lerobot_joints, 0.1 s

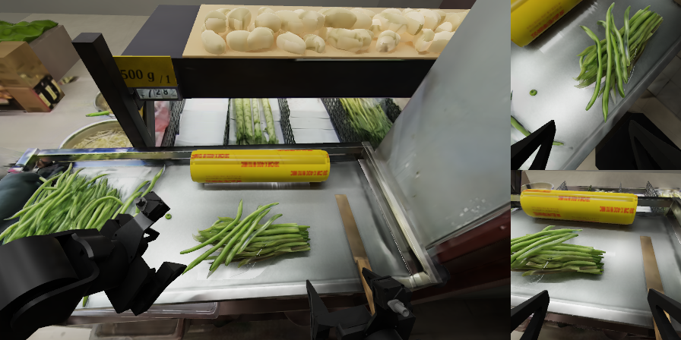R joints -4 21 -17 -113 -31 15 61, 438 -329 128, 87 14 -48, 16 -99 0, 99. L joints 67 -19 -76 99 64 30 -66, 487 -44 151, 39 -40 -83, -71 -70 0, 76. Camera 367 -176 523, 61 -5 -79, -4 -100 3
{"right_j1.pos": -4.4, "right_j2.pos": 20.9, "right_j3.pos": -17.1, "right_j4.pos": -112.6, "right_j5.pos": -31.3, "right_j6.pos": 14.8, "right_j7.pos": 61.1, "right_grip.pos": 99, "left_j1.pos": 66.9, "left_j2.pos": -19.0, "left_j3.pos": -76.4, "left_j4.pos": 98.5, "left_j5.pos": 64.4, "left_j6.pos": 30.1, "left_j7.pos": -65.7, "left_grip.pos": 76}

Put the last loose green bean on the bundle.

{"right_j1.pos": -4.4, "right_j2.pos": 20.9, "right_j3.pos": -17.1, "right_j4.pos": -112.6, "right_j5.pos": -31.3, "right_j6.pos": 14.8, "right_j7.pos": 61.1, "right_grip.pos": 100, "left_j1.pos": 67.0, "left_j2.pos": -19.8, "left_j3.pos": -76.0, "left_j4.pos": 99.7, "left_j5.pos": 64.1, "left_j6.pos": 30.6, "left_j7.pos": -65.4, "left_grip.pos": 77}
